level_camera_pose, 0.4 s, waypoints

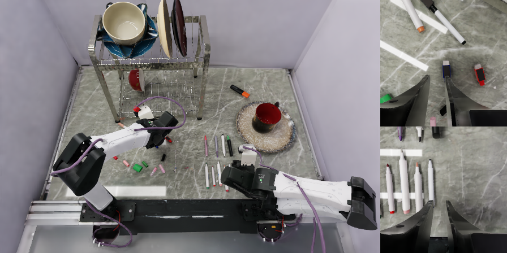R 210 894 305, -1 72 70, 100 -2 3, 21. L -146 890 451, -33 77 55, 86 0 51, 24. Camera 956, 2 87 50, 100 -2 0
R553724326499572570600498503021 L464722363467577555586500551024

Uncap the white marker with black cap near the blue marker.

R528724340482580557593496536041 L459715343470577556588501547024
